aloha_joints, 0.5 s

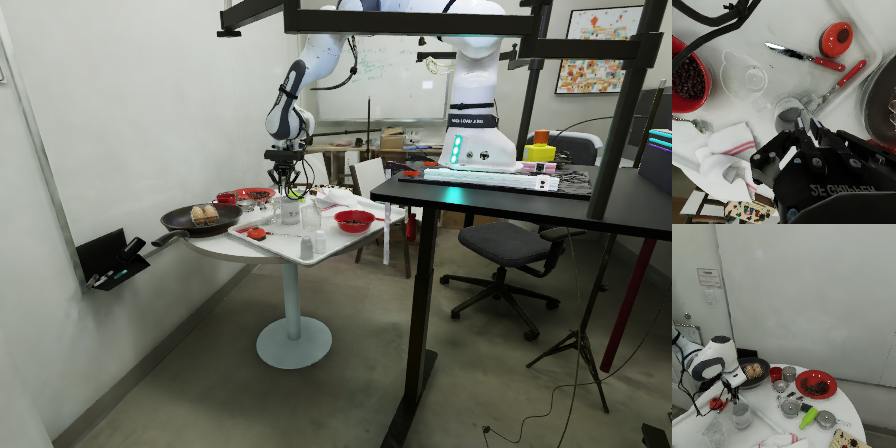R joints 11 63 -8 -91 22 155 47, 661 33 142, 5 3 -100, 85 52 6, 16. Camera -173 1008 473, 49 -80 -35, -86 -52 -1
[0.196, 1.100, -0.146, -1.592, 0.375, 2.712, 0.827, 0.19]

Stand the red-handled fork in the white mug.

[0.410, 1.401, -0.258, -1.253, 0.588, 2.833, 1.548, 0.18]
